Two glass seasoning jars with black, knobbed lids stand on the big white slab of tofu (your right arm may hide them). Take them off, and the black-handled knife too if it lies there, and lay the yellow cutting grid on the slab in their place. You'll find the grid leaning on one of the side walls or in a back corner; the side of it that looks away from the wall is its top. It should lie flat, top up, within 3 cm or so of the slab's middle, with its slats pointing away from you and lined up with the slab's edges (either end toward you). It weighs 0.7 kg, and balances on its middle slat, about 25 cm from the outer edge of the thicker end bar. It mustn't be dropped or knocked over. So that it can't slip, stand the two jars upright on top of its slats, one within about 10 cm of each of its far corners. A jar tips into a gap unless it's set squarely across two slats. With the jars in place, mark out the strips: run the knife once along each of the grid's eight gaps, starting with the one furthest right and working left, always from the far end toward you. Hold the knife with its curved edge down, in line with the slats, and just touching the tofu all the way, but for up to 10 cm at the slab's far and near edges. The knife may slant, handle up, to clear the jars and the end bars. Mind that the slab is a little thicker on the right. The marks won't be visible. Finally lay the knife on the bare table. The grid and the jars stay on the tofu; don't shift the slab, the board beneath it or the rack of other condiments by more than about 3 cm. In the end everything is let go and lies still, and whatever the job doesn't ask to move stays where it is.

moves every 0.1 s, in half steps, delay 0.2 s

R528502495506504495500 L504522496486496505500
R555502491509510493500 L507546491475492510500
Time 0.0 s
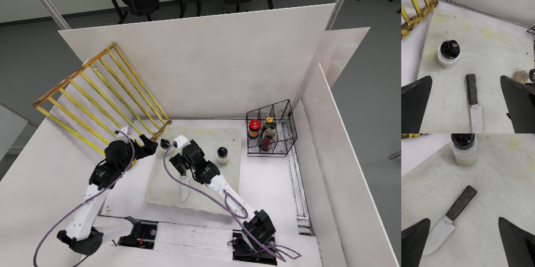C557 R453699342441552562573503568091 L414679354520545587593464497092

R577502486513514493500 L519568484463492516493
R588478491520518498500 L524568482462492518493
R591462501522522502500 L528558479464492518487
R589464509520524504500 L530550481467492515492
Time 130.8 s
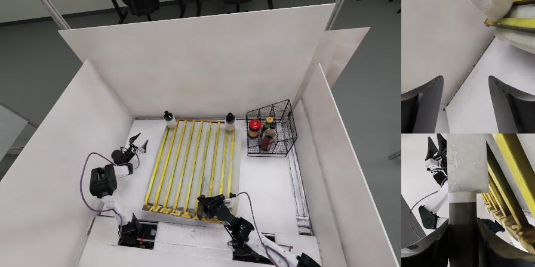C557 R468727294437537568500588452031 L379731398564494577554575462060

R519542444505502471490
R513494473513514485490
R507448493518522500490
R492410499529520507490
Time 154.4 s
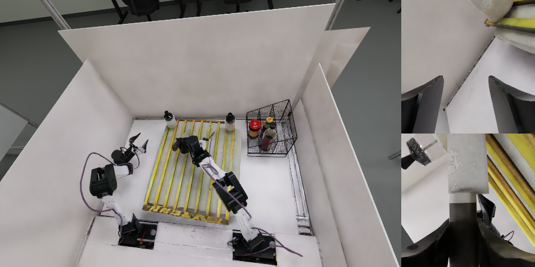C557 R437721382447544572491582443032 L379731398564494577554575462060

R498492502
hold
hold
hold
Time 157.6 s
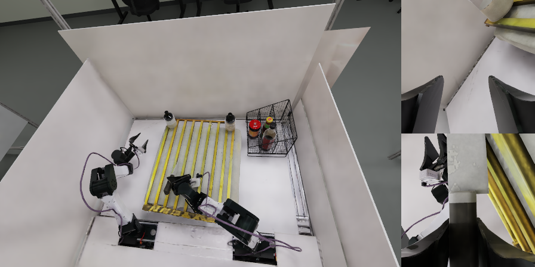C557 R427728322439537570498588452032 L379731398564494577554575462060

R533560406491496469490
R531558403495496470490
R528554399497498474490
R527552407500498476490
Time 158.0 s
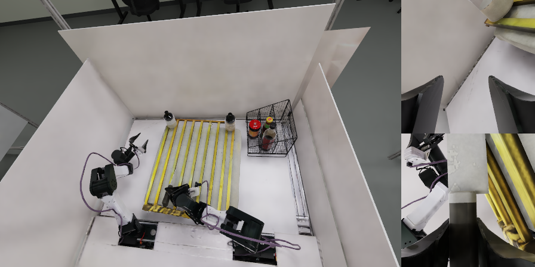C557 R426728309437539567504588452032 L379731398564494577554575462060

R520538412507504485490
R512526418511508491490
R511518431514512497490
R508472459518518504490
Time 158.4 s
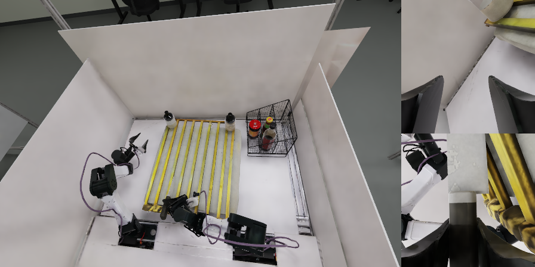C557 R424729294436538566507589455032 L379731398564494577554575462060

R512432497523530510490
R511414507527530507490
R504396500531526509490
R504422498522512498490
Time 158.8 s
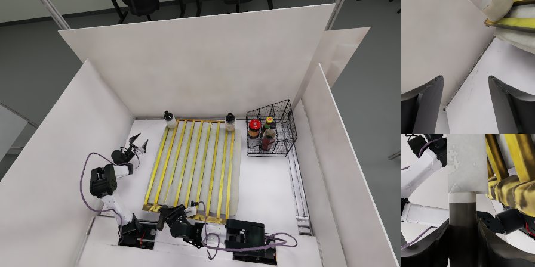C557 R422724287438531572501592462031 L379731398564494577554575462060

R510458503513502487490
R520478538503500486490
R522488564499498488490
R521490574497498490490
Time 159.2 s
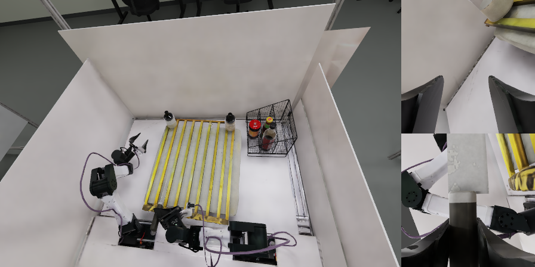C557 R420714286438524575497595468031 L379731398564494577554575462060

R515500573495498490490
R508508565493494489490
R506514562493494489490
R502524566493496487490
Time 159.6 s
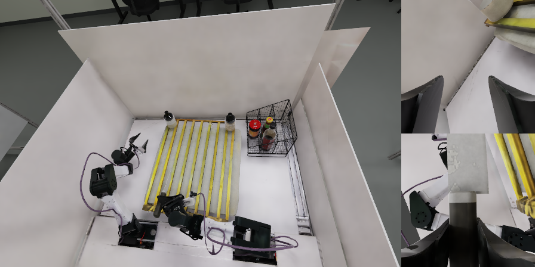C557 R423712301440526576496594465031 L379731398564494577554575462060

R499536568492498485490
R493534571490496485490
R491526575491496487490
R493512575493496491490
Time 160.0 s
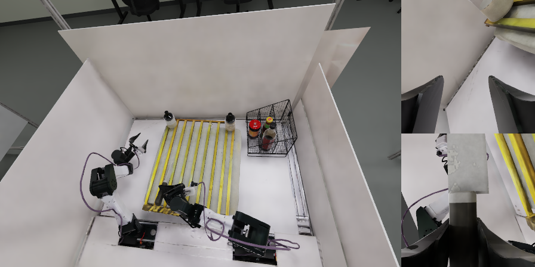C557 R423713314442530576497592461032 L379731398564494577554575462060

R491506575493496493490
R489510573491496493490
R487514572491496491490
R487514574489498491490
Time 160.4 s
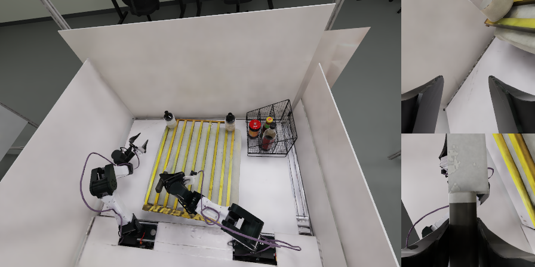C557 R422712329442531575495591458032 L379731398564494577554575462060

R489516573489498491490
R489516573487498493490
R491516575487498493490
R491516577485498493490
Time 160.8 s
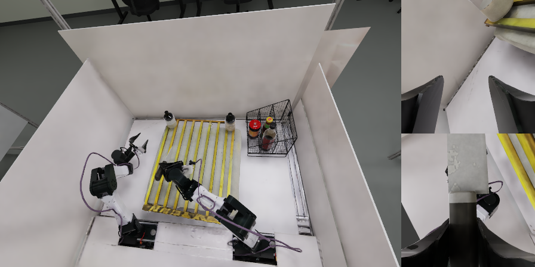C557 R420711343443533575494589455032 L379731398564494577554575462060

R493516573485498493490
R495516575485500495490
R499518574485500495490
R499518572485500495490
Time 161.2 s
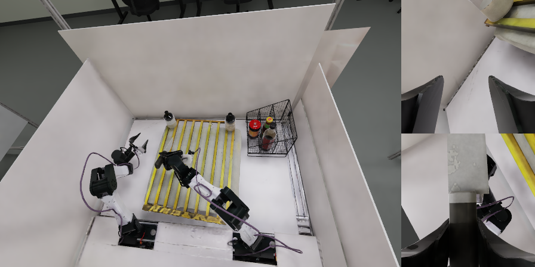C557 R419710357444536575492588452032 L379731398564494577554575462060

R505520574485500495490
R511518573485500495490
R513520567488500497490
R511520547489500495490
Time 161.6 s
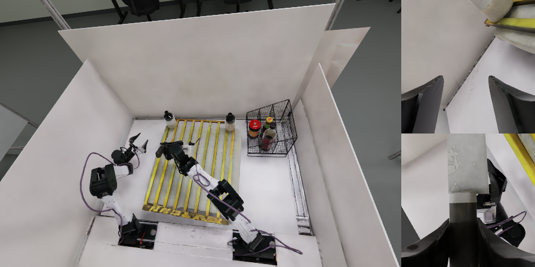C557 R419710372444537574490586449032 L379731398564494577554575462060

R507528533489500495490
R504532524491500495490
R502530522494500497490
R502528520494500497490
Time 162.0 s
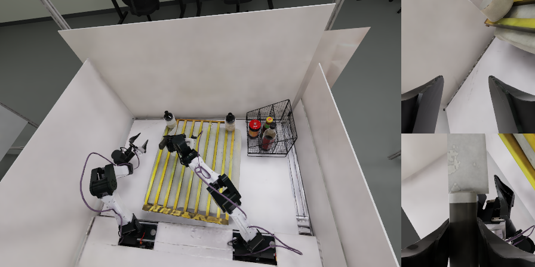C557 R422711381446539574489585448032 L379731398564494577554575462060

R504522518494500499490
R505520514
R505520508
R502522502496502496490
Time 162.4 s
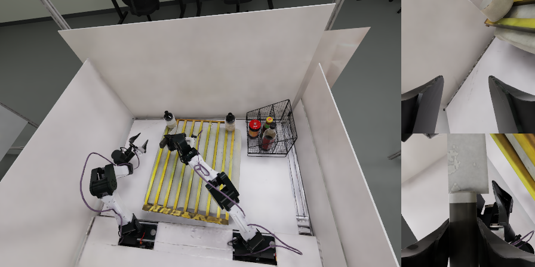C557 R421714384445540574489584446032 L379731398564494577554575462060

R500524500
R500522500
R500518500
R500514500
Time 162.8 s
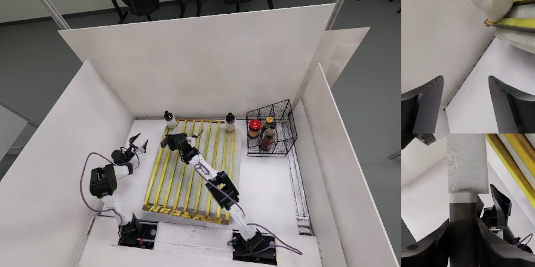C557 R422716384446541573489583445032 L379731398564494577554575462060

R500510500
R500508498
R500508498
R500508498
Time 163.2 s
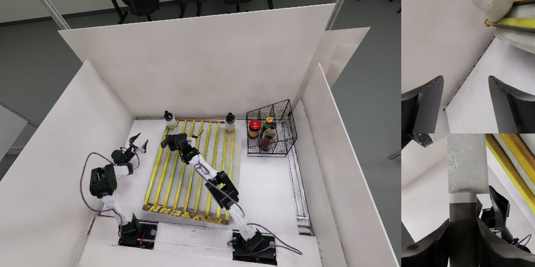C557 R422717384446542573489583445032 L379731398564494577554575462060

R500508498
R500508498
R500506498
R502506500
R502506500
R502506500
R502506500
R502536500500500500490
R502566500500498502490
R500576498
R499586494496496496490
R501574494494496497490
R503548486493498495490
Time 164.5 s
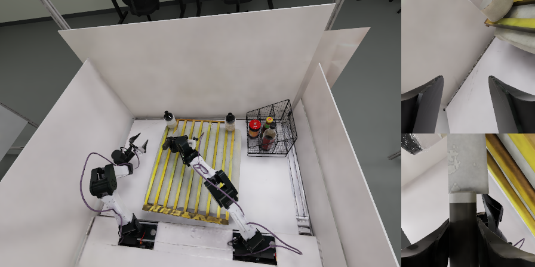C557 R421725384445540573489583446032 L379731398564494577554575462060

R504538482493500495490
R503516468495502494490
R502494458499504494490
R499498432497504490490
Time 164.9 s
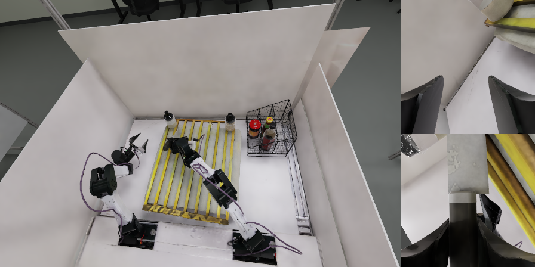C557 R422726384445537575487585448032 L379731398564494577554575462060

R493506408493502489490
R488512397493498489490
R483514391493496491490
R485518391493494493490
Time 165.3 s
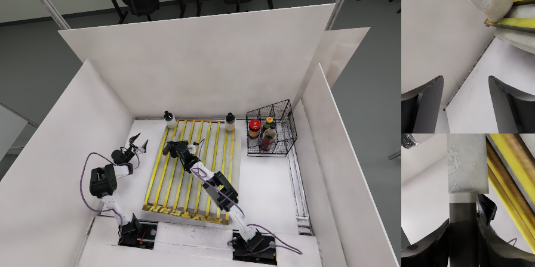C557 R421727376448537577488586450032 L379731398564494577554575462060

R489520391493494493490
R489520389493494493490
R489520387493494491490
R489520389495492490490
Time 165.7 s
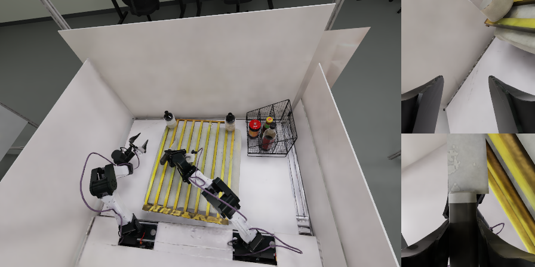C557 R419728362447536577490587452032 L379731398564494577554575462060

R491520386495492490490
R493520386495492490490
R495518390495492490490
R495518390495490490490
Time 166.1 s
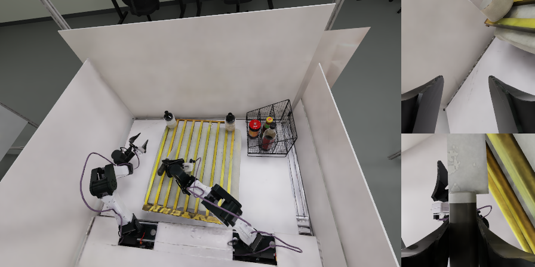C557 R417728347446536576493588453032 L379731398564494577554575462060

R497518390495488490490
R499518392495488490490
R501522389495488488490
R501526389493488487490
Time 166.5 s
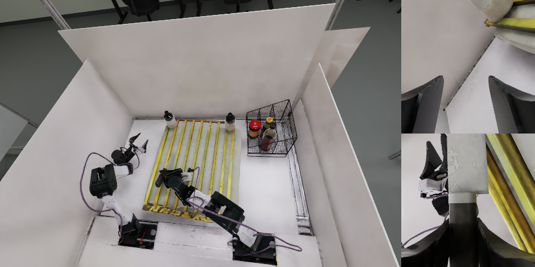C557 R415729332443535574496589454032 L379731398564494577554575462060

R503528391492488485490
R510536393490488479490
R516544394490488475490
R520552396489490471490
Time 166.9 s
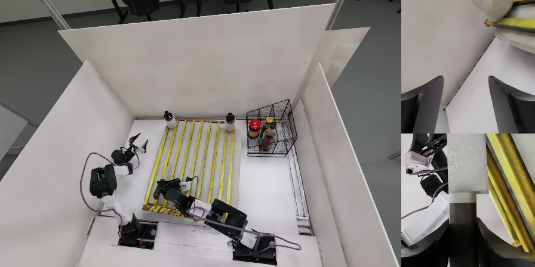C557 R413729317439536571500589455032 L379731398564494577554575462060

R514544396496492476490
R508536395500496482490
R505530403503498488490
R502518415505502493490
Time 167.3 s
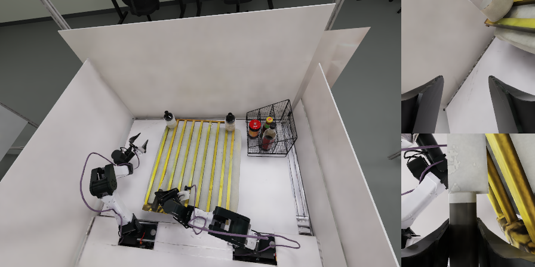C557 R412730303438537569505590456032 L379731398564494577554575462060

R499506432508506497490
R498462460513514505490
R494416484517520512490
R496394498523522514490
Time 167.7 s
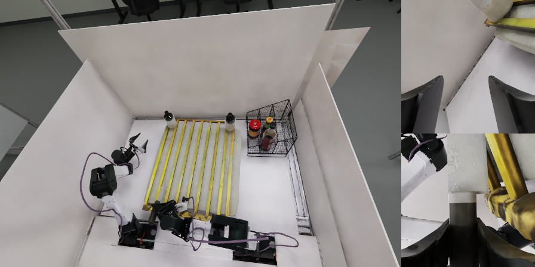C557 R410730290436535569506591459032 L379731398564494577554575462060

R490374499527522513490
R492398497518508504490
R496428498508496495490
R507446533497492494490
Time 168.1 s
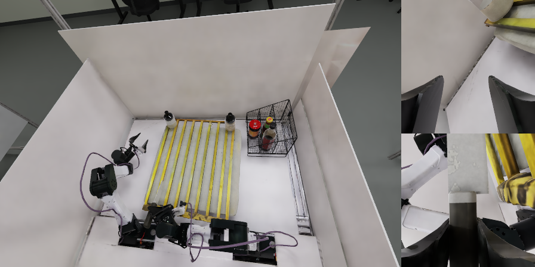C557 R408720288440526576499594467032 L379731398564494577554575462060

R512456559493492495490
R513458575492492499490
R510464579490492499490
R505470570490490499490
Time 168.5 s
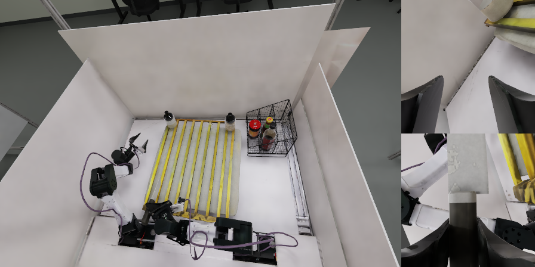C557 R410716297441528575500594465032 L379731398564494577554575462060

R500472566490490499490
R494488565488490497490
R490506565487490493490
R485506568485490493490
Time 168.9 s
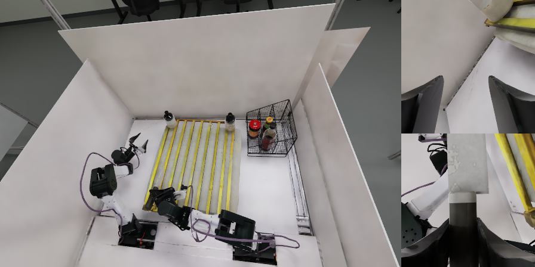C557 R412715310440532574499592460032 L379731398564494577554575462060

R483508572485490493490
R485498574483490496490
R485486576484492500490
R483482578484492502490
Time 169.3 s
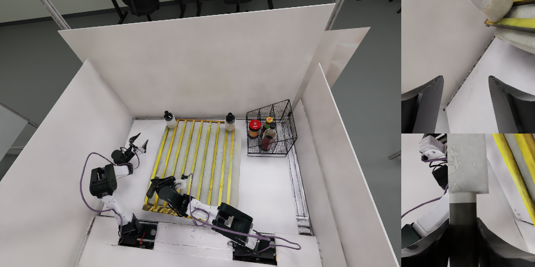C557 R411716323440537571501589454032 L379731398564494577554575462060

R483484574484492502490
R483490574484492500490
R485492576482492500490
R485492574482492500490
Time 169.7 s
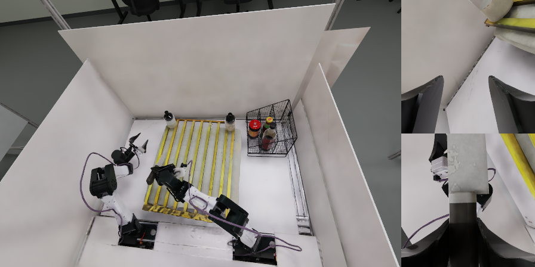C557 R409713338440539569499587450032 L379731398564494577554575462060

R487492576482492500490
R491492575482492500490
R491492571482492500490
R497492573480492500490
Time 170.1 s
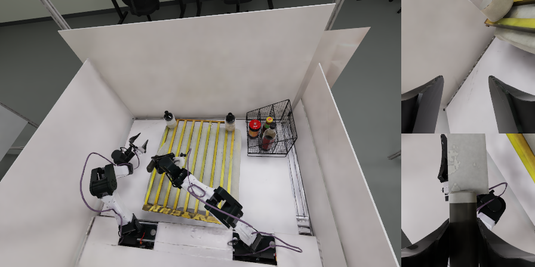C557 R408712353439543567498583445032 L379731398564494577554575462060

R501492572480492500490
R505492570480490498490
R509496569482492500490
R510500561484494500490
